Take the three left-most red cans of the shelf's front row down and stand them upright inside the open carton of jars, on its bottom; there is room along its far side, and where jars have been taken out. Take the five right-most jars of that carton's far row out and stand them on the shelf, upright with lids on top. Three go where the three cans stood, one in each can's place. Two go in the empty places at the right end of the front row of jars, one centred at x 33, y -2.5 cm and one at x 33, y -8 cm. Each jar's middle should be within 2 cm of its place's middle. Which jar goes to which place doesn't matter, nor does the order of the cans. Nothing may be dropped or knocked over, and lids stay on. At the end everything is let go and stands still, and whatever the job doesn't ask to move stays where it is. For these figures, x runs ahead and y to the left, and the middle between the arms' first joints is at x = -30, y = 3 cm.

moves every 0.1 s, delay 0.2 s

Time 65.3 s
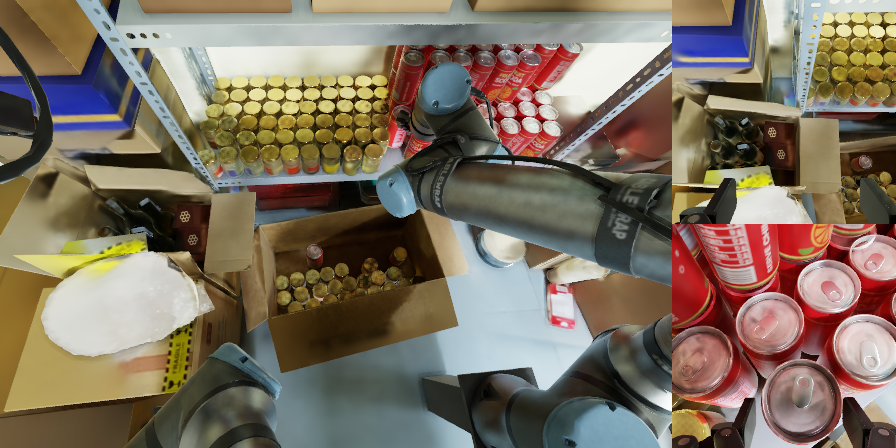C565 R564644380525585547588500453066 L419560301495587549600501510087

R500501500500500500464
R500501500500500500464
R501501500500500500474
R500501500499500500474
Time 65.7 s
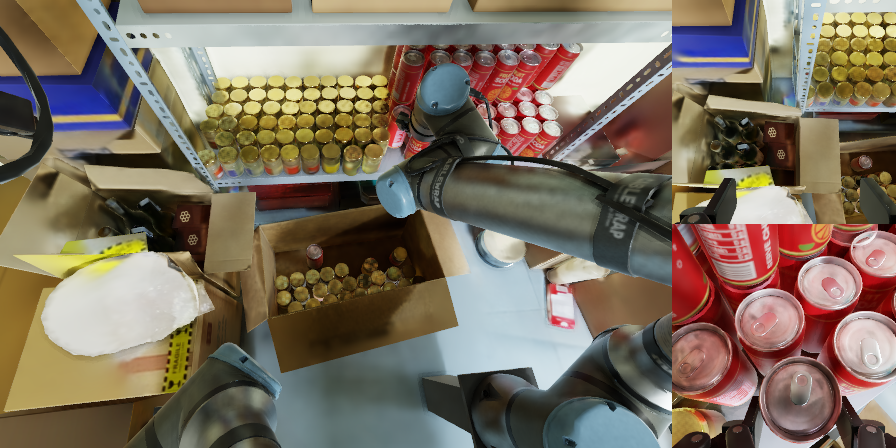C565 R564644379525585547588500453056 L419560301495587549600501510087

R500501500499500500474
R500498497
R500496494
R499493491
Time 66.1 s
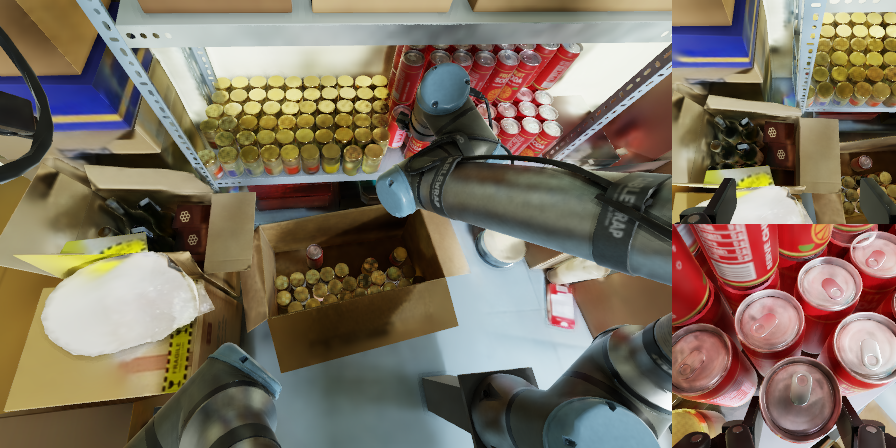C565 R564644379525585547588500453056 L419560301495587549600501510087

R497491491
R497489492
R498489492
R499491496
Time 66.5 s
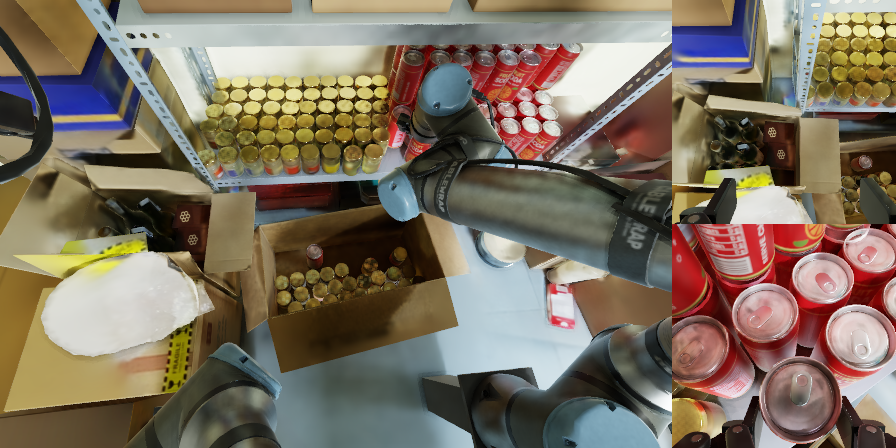C565 R564643377525585546588500453056 L419560301495587549600501510087

R500495498
R500498501
R500498501
R500498501
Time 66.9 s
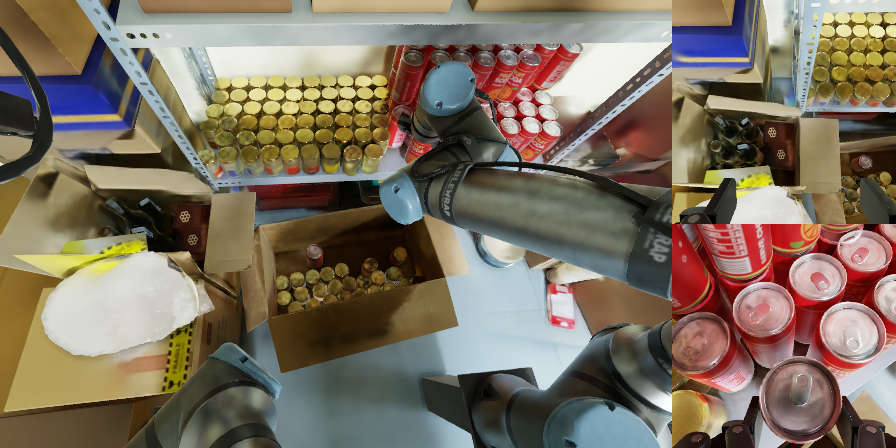C565 R563641375525585546588500453056 L419560301495587549600501510087

R500498501
R500498501
R500498500
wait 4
R495500492
R485500469
R475502438499499500490
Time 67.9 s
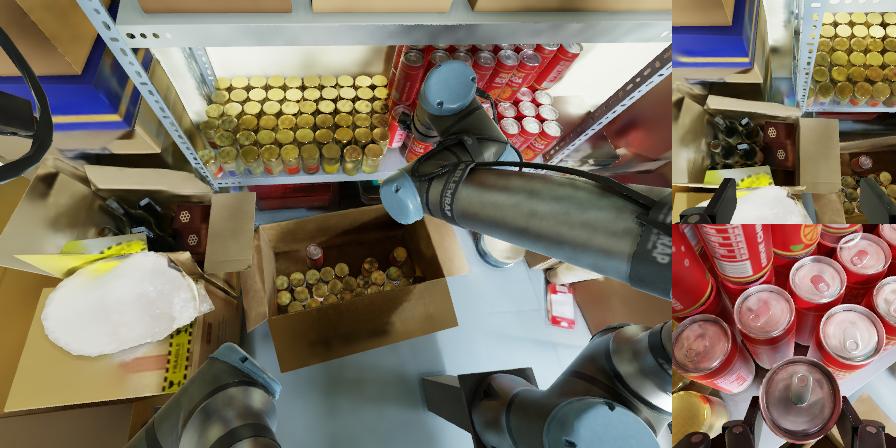C565 R563640375525585546588500453056 L419560301495587549600501510087

R472505411499498500490
R478509399
R489513399500497500490
R500516411
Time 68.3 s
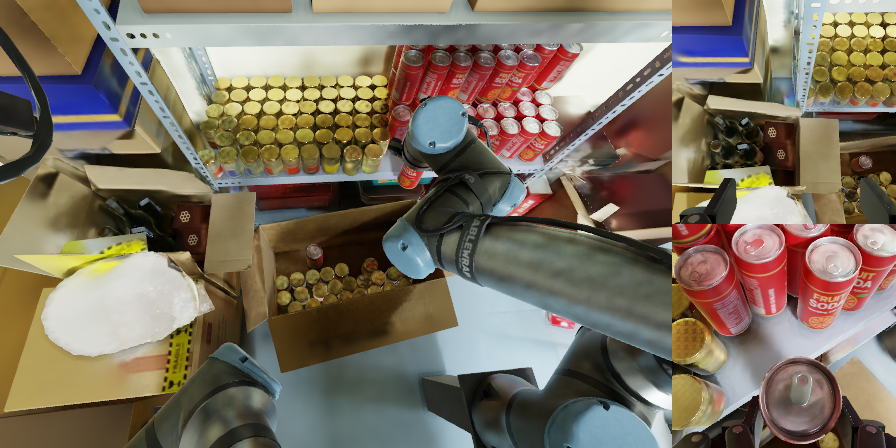C565 R555641352524585546589500454056 L419560301495587549600501510087

R508516431501498500490
R508512457
R505506481
R501502495
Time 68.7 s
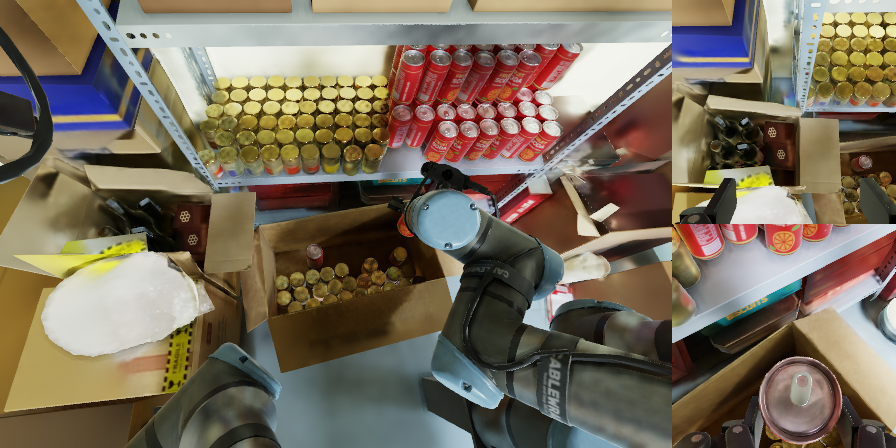C565 R555646322523585547590500456056 L419560301495587549600501510087

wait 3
R499502501
R494506504
R487512509
R480519515
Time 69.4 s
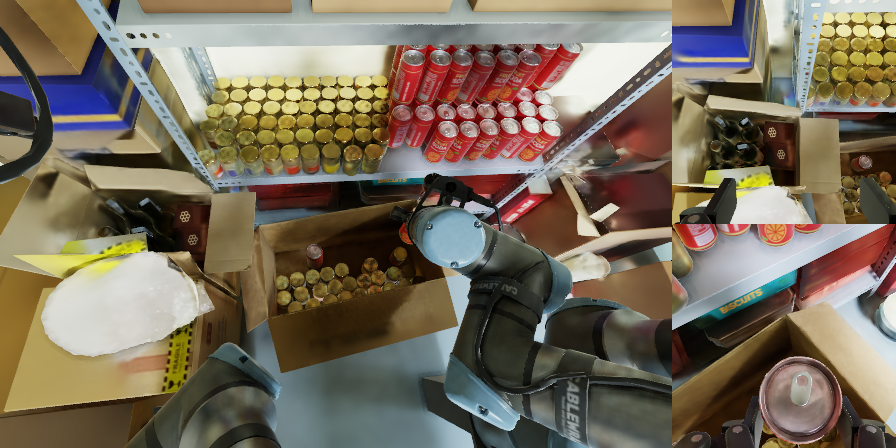C565 R556647319523585547590500456056 L419560301495587549600501510087

R475528519
R472537522
R471546523500499500490
R473554524
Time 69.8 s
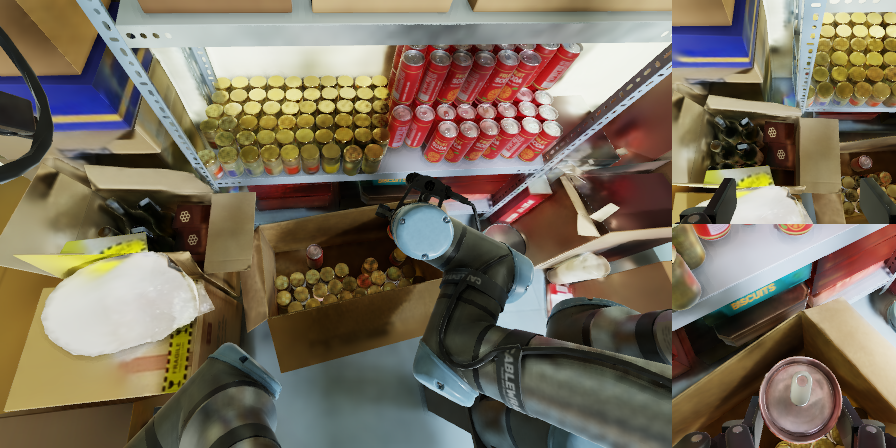C565 R548655324523585548590500456056 L419560301495587549600501510087

R475563523
R480570522
R485575519
R492578516
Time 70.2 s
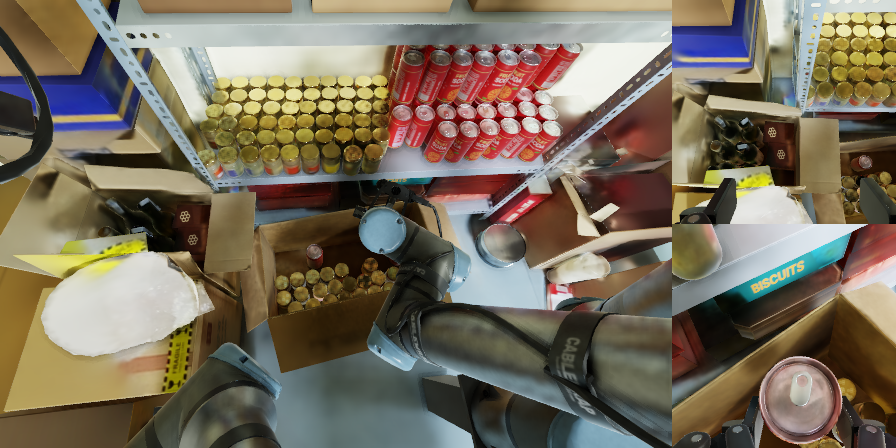C565 R540672332522585548590500457056 L419560301495587549600501510087

R498578511
R504576507
R508570504
R511563501
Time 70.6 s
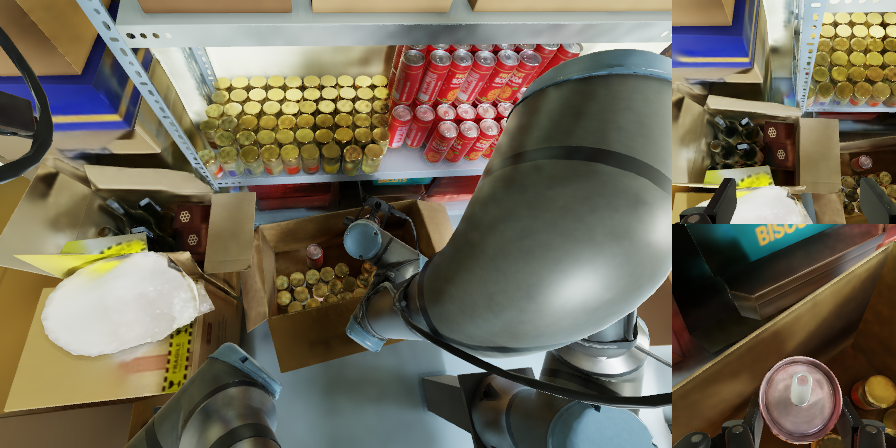C565 R535699338522585548590500457056 L419560301495587549600501510087

R512552499
R511540497
R507525498
R503511499
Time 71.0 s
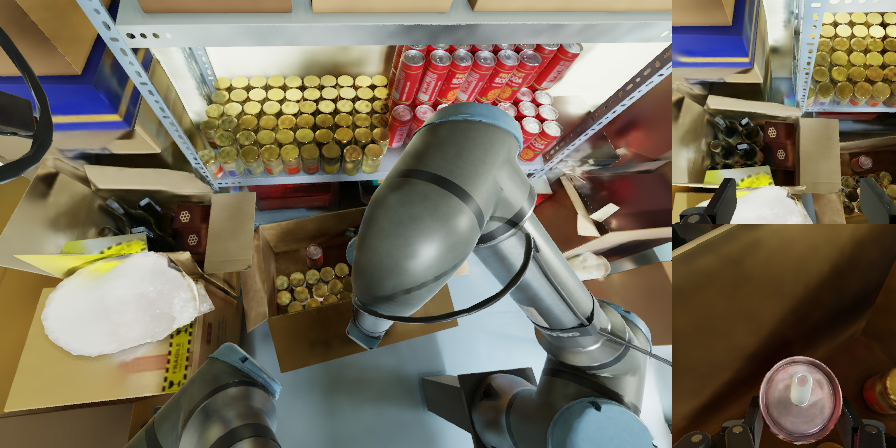C565 R539724339523585548590500457056 L419560301495587549600501510087

R501503500
hold
hold
hold
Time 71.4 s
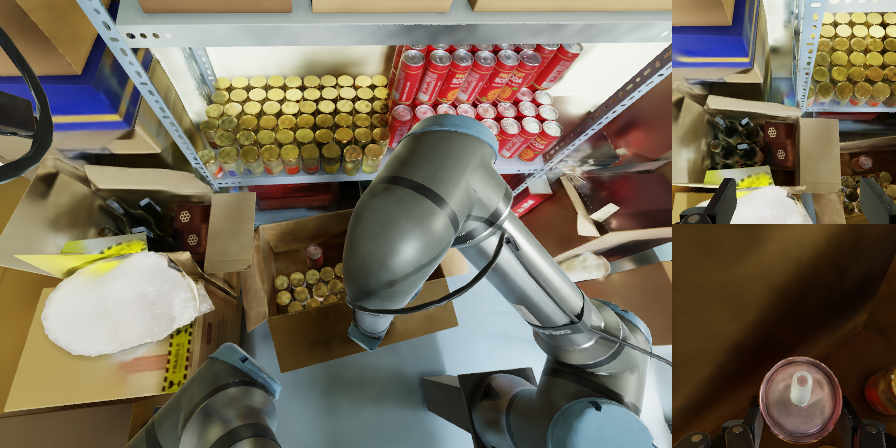C565 R540728338523585548590500457056 L419560301495587549600501510087

R501505500
R501509500
R500513500
R500512500
R500509500
R500506499
R500503500
